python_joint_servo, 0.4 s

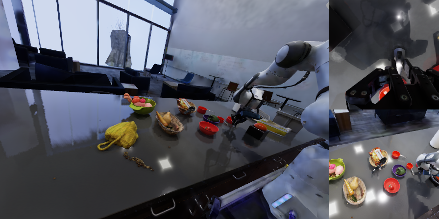R joints -32 41 -9 -105 20 157 -25, 509 -450 31, 15 -10 -98, 53 85 -1, 18. Camera -10 592 425, 79 -47 -40, -41 -88 22
arm.servo_j([-0.557, 0.721, -0.161, -1.839, 0.354, 2.737, -0.434])
arm.gripper.move(0.018)

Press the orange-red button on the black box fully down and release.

arm.servo_j([-0.577, 0.709, -0.142, -1.860, 0.381, 2.758, -0.479])
arm.gripper.move(0.034)
